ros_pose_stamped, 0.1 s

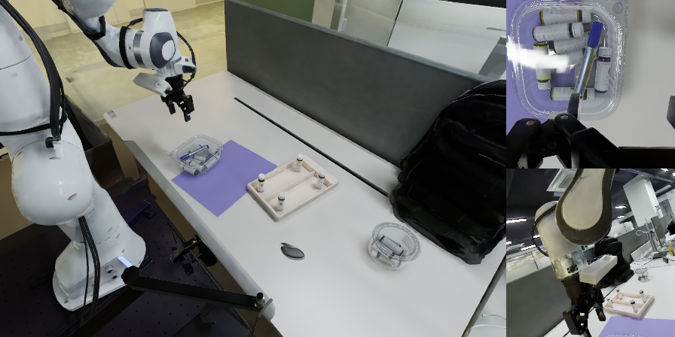R 391 290 202, 1 0 -100, -22 97 0, 71. Camera 43 -510 753, 47 54 -70, 75 -66 0
pose: {position: {x: 0.3913, y: 0.2899, z: 0.2024}, orientation: {x: -0.112, y: 0.994, z: -0.002, w: 0.002}}
gripper: {position: 0.0706}

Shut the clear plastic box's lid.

finished: true
